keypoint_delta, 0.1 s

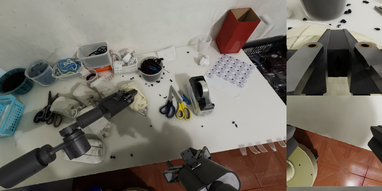R 80 497 26, -17 92 34, 89 0 45, 76. L -102 571 336, 53 51 68, 78 1 -62, 0. Camera 651, -8 87 48, 100 9 0

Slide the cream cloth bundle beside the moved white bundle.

R500500500496500498504500502 L500501499502499498503499498
